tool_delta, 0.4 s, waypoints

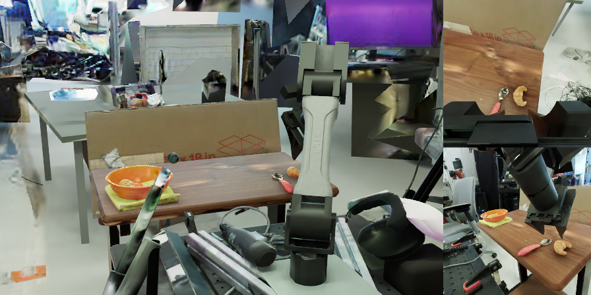R 214 425 1382, -34 75 57, 84 -3 54, 52. Camera 501, 0 28 96, 100 0 0

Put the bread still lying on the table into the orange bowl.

R496506550504498500501
